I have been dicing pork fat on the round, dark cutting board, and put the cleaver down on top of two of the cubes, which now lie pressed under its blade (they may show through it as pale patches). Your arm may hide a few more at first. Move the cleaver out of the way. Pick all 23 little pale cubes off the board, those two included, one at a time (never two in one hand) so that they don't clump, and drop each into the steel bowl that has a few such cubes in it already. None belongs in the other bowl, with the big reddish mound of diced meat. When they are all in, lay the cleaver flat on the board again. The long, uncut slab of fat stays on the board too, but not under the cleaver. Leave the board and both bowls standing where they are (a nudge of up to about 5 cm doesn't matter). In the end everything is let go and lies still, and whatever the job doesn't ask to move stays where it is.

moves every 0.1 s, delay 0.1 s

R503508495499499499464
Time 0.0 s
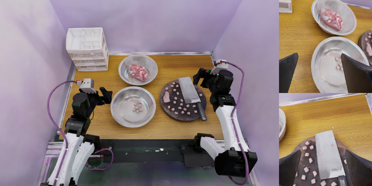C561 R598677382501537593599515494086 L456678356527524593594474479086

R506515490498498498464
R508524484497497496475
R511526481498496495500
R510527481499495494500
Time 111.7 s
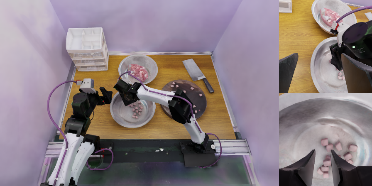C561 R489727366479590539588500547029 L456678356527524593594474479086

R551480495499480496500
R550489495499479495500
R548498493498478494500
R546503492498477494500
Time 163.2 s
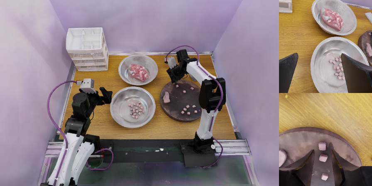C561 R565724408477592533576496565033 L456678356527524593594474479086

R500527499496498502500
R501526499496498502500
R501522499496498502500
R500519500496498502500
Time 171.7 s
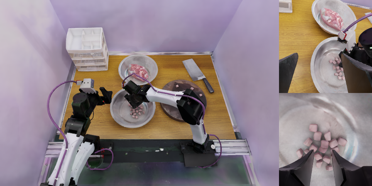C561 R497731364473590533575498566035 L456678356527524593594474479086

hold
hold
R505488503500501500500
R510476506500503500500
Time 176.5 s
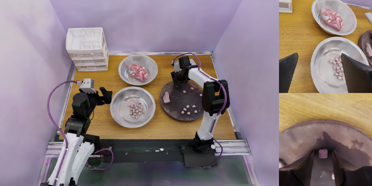C561 R573731402489592537595499532034 L456678356527524593594474479086

R501501500499500500466
R501501500499500500466
R500501499499500500479
R499501498499500500492
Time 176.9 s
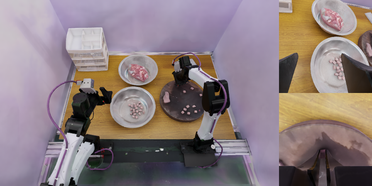C561 R573731402489592537595498532009 L456678356527524593594474479086

R499501498499500500492
R499501499499500500492
R497493497499499500492
R496485496499498500492
R487473490500497501492
R479461486500497501492
R471455484503497501492
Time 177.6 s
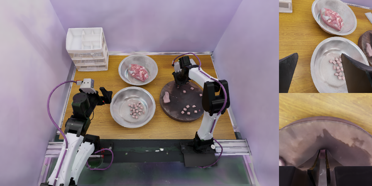C561 R573731400489593534595499533009 L456678356527524593594474479086

R464448483505497501492
R463449482507498501492
R465454481507500501492
R467462480506501501492
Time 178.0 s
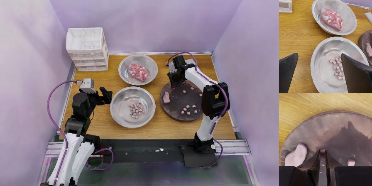C561 R563725394486594532592501539009 L456678356527524593594474479086

R468466479506502500492
R468471478505502500492
R468473477505502500492
R468476476505502500492
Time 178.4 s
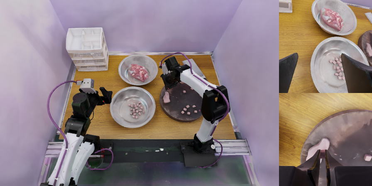C561 R550719387483593532590501543009 L456678356527524593594474479086

R469478476505503500492
R469480476506503500492
R470481476506503500492
R470483476506503500492
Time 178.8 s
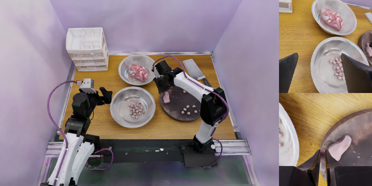C561 R538717379482593532589501546009 L456678356527524593594474479086

R471485476505503500492
R471487476505503501492
R471489477505504501492
R470491478506504501492
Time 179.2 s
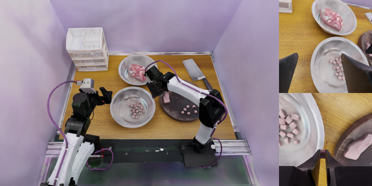C561 R527716370482593532587500549009 L456678356527524593594474479086

R469493479506504501492
R468497480506503501492
R467500483505503501492
R465503485505503501492
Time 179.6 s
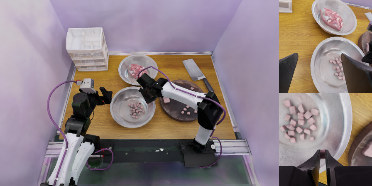C561 R518717361481593532586500551009 L456678356527524593594474479086

R463503487506503502492
R461501489508503504492
R459500490508503505492
R469494498508504506492
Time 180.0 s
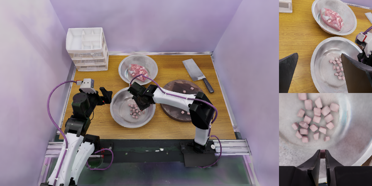C561 R509724353483594530584498554009 L456678356527524593594474479086

R471496500508504506492
R474496501508504505492
R474498500508504505492
R477496500507503504492
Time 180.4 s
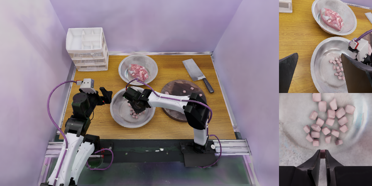C561 R503727350482593531584498554009 L456678356527524593594474479086

R480495502507503505492
R482493506507503505492
R482493507508503506492
R483494505507503505492
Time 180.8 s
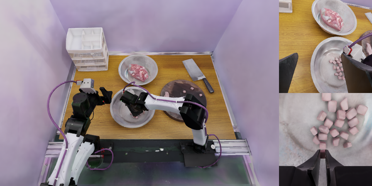C561 R499731347482593531584498555009 L456678356527524593594474479086

R484494504507503505492
R485495504507503504492
R486496504507503504492
R487496504506503503492
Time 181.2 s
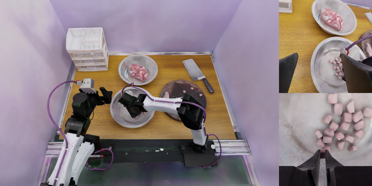C561 R497732346481593532584498555009 L456678356527524593594474479086

R489494505506503503492
R491491506506503503492
R491489507506503504492
R491487507506503504492
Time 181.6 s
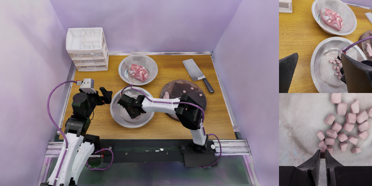C561 R496734346481593532583498555009 L456678356527524593594474479086

R491487507506503504492
R492487506506503504492
R492488506506502504492
R493489505504502504492
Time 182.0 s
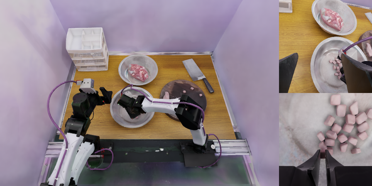C561 R496734346481592534584497554009 L456678356527524593594474479086

R495489504503501503492
R497490503502501502492
R498491502
R499493501
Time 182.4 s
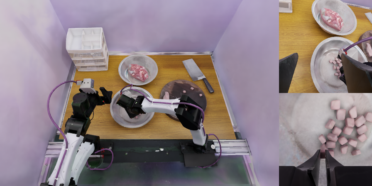C561 R494733347480591537585497553009 L456678356527524593594474479086

R500495499
R500496499
R501498499
hold
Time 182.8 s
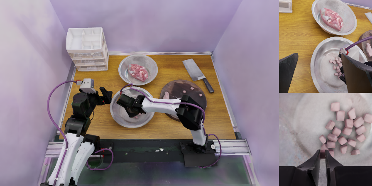C561 R494731348479590538585498552009 L456678356527524593594474479086

R501501499
R501502499
R501502498
R501502498
R501502499
R501502499
R501502499
R501502499
R501501499
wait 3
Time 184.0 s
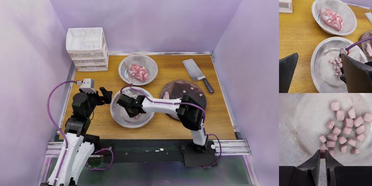C561 R494731347479590538585497553009 L456678356527524593594474479086

hold
R500501500500500500526
R500501500500500500526
R500501500500500500523
hold
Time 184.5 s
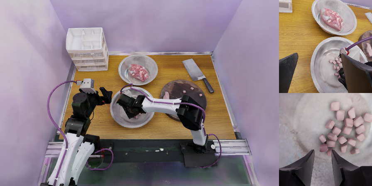C561 R494731347479590538585497553033 L456678356527524593594474479086

hold
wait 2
R508491500499506500500
R515481501499513500500
R528471502499519500500
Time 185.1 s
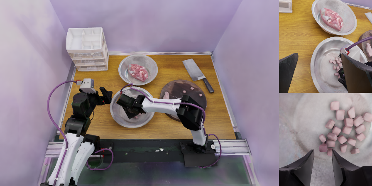C561 R495731347480591537586497551034 L456678356527524593594474479086

R538461505500523501500
R545462506501526501500
R551469507501527500500
R558484508499528497500
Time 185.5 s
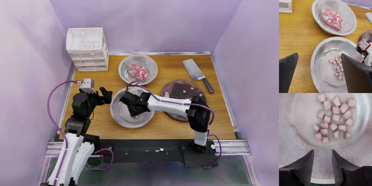C561 R501719346483590540593502536034 L456678356527524593594474479086

R563496505498528494500
R565502504497528493500
R564502503498527494500
R563501503498527495500
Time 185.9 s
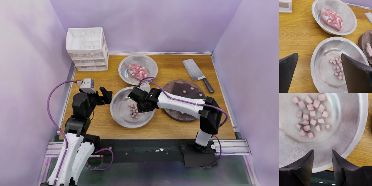C561 R516714347492591542599502513034 L456678356527524593594474479086

R563502503499527495500
R562504503498527495500
R562507502498527495500
R562509502498527495500
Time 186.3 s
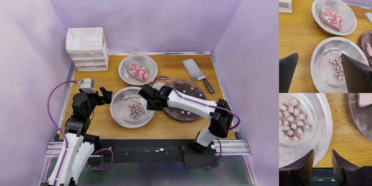C561 R531712348502591541599503489034 L456678356527524593594474479086

R562510501498527494500
R562511500498526494500
R561512499497526494500
R562515498497526494500
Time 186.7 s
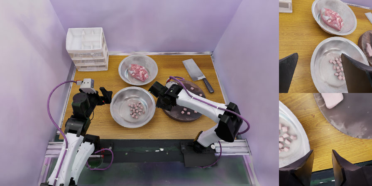C561 R546712348511592538594503465034 L456678356527524593594474479086

R561516498497525494500
R560519497497525494500
R558520496496525494500
R556524495496524495500
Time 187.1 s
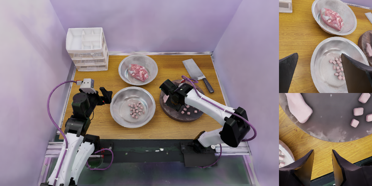C561 R561714349520592533583503444034 L456678356527524593594474479086

R553525495496523495500
R540522494497517495500
R530522497498510496500
R524524498499505497500
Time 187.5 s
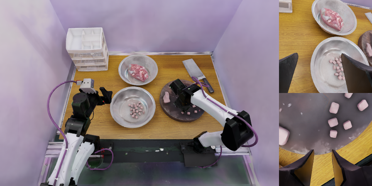C561 R573719347527593526570500428034 L456678356527524593594474479086

R525526498499503497500
R522523498499501496500
R515521498499499497500
R510519498499499497500
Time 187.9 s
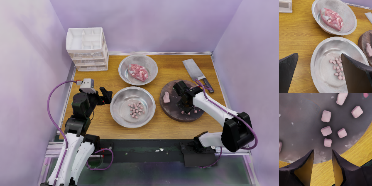C561 R578724347528592525567500425034 L456678356527524593594474479086

R510519497498500497500
R509519496498500497500
R510520495497500497500
R510521494496500496500
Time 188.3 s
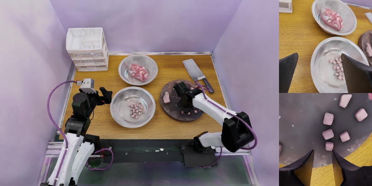C561 R578726348528592527567502426034 L456678356527524593594474479086

R510519494496500496500
R510517493496500496500
R510515492496500496500
R510514492495501496500
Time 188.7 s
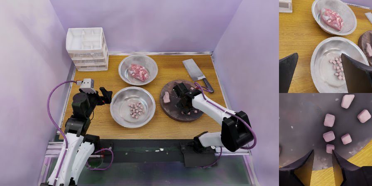C561 R578728349527592528567503426034 L456678356527524593594474479086

R510513492495501496500
R510512492495501496500
R510511492496500496500
R508507495497500497500
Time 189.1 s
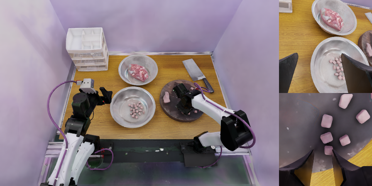C561 R579730348529592526567500426034 L456678356527524593594474479086

R505503498
R503501500
R503500500
R503500500
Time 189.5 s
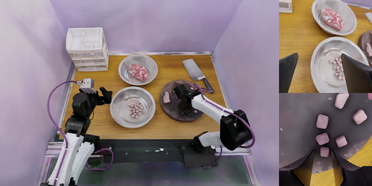C561 R580731347529592524568498426034 L456678356527524593594474479086

R503501500
R503500500500501499466
R503500500500501499466
R503501499500501499478
R501501499500500499493
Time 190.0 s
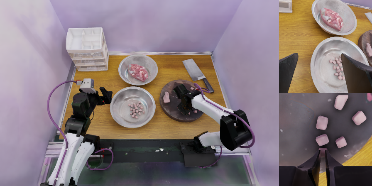C561 R580731347530592524567498426008 L456678356527524593594474479086

R501501499500500499493
R501501499500500499493
R499492499500494499493
R497483499500488499493
R486470499501483499493
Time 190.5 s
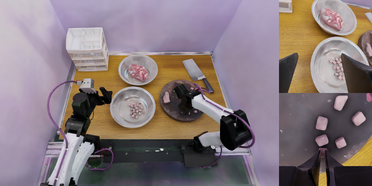C561 R581731347530592525568497427008 L456678356527524593594474479086

R476457500501480500493
R464452503503478502493
R459454504503478502493
R458463499501479502493
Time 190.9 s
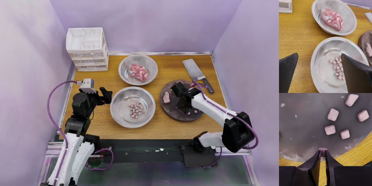C561 R575722348527592530580497440008 L456678356527524593594474479086

R457468497500479501493
R455474497500479501493
R453477497500479501493
R452480497501479501493
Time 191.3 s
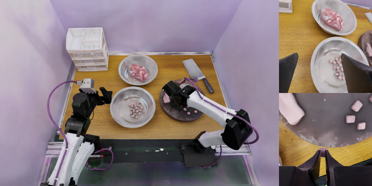C561 R562715348520591536591497458008 L456678356527524593594474479086

R450480499501479502493
R449483499501479502493
R448484500501480503493
R447487499501479503493
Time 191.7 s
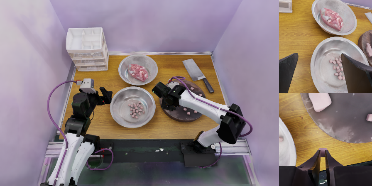C561 R549713348514591539597495477008 L456678356527524593594474479086

R445489499501479504493
R443492499502478505493
R440494500502478506493
R439497500502478507493
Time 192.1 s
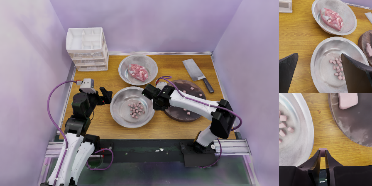C561 R536714348509591541600492496008 L456678356527524593594474479086

R438500500501477508493
R439504499501477508493
R439508498500477509493
R451501499500482509493
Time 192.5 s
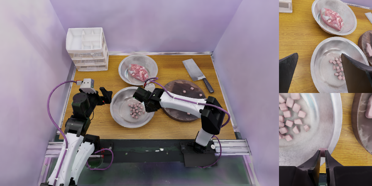C561 R524719349503591542598490515008 L456678356527524593594474479086

R454503499500483510493
R458502499500484510493
R457504498500484510493
R463502496499486509493
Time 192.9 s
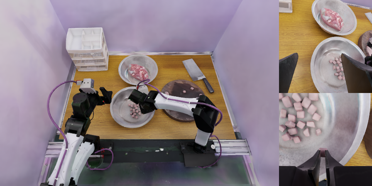C561 R516724350497591542595491528008 L456678356527524593594474479086

R469503495499488509493
R473501496499489509493
R475503495499489508493
R478506493498490506493
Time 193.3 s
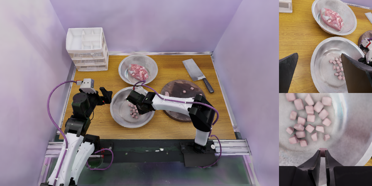C561 R512727350491590542593493536008 L456678356527524593594474479086

R480507493498490506493
R481507492498491506493
R481506492498491506493
R480504492498491506493
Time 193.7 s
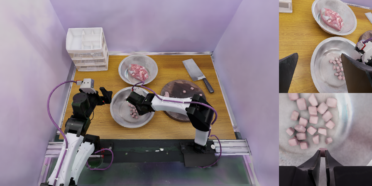C561 R511730351489590542591492541008 L456678356527524593594474479086

R480502493498492506493
R482500492498494506493
R483498492498495506493
R484497491497495506493
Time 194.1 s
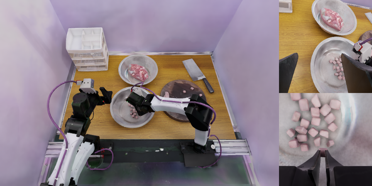C561 R510732351488590541590492543008 L456678356527524593594474479086

R484497491497495506493
R485497491497495506493
R486497493498496505493
R490497495499497504493
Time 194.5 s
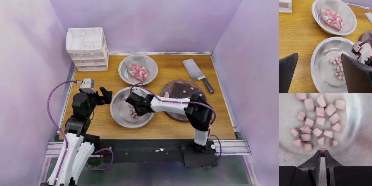C561 R507732350484590540589495546008 L456678356527524593594474479086

R494497498
R498497500
R500497501
R501498501
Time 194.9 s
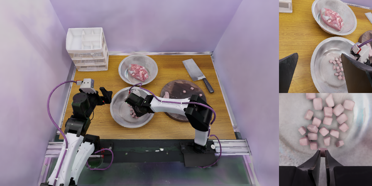C561 R505732348481590538588498548008 L456678356527524593594474479086

R501498502
R501498501
R501498501
R501498501
R501498501
R501498502
R501498501
R501498501
R501498501
R501498501
R501498501
R501498501
R501498501
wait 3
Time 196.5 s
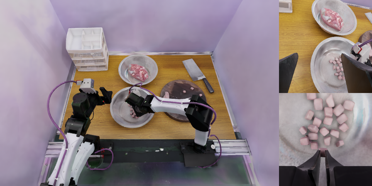C561 R505731348480590538588499548008 L456678356527524593594474479086

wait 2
R501501500500501499526
R501501500500501499526
R500501500500500499523
hold
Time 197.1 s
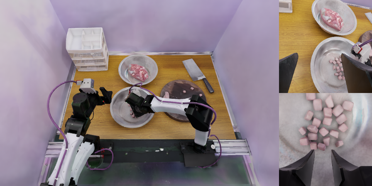C561 R505731349481590539588498548033 L456678356527524593594474479086

hold
hold
hold
R503489500499504500500
